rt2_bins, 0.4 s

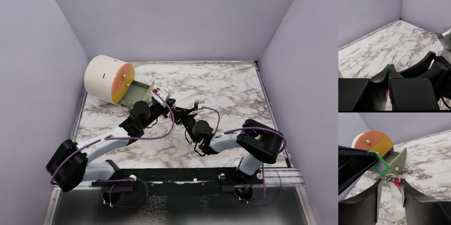R 288 7 188, 90 43 10, 42 -77 -49, 38. L 293 21 251, 70 -71 -1, -71 -70 0, 2. Camera -173 44 954, 50 -1 -87, -2 -100 0

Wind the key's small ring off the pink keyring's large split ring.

0 131 129 129 128 128 121 143 128 128 128 128 128 128 255
